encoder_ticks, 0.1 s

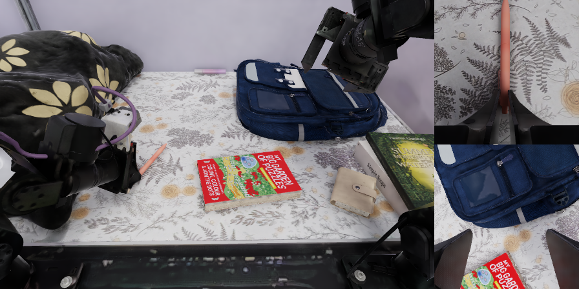R joints 20 63 50 -25 24 38, 324 -239 204, 82 -14 -55, -34 -90 -29, 87. L joints -39 70 3 33 -12 -9, 230 168 19, 78 -34 -52, -40 -92 0, 9. Camera -168 2 437, 76 -2 -65, -2 -100 1
2274,2768,2621,1765,2320,2477,87,1600,2841,2085,2426,1910,1942,9

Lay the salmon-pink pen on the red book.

2274,2768,2621,1765,2320,2477,87,1600,2841,2085,2426,1910,1942,0
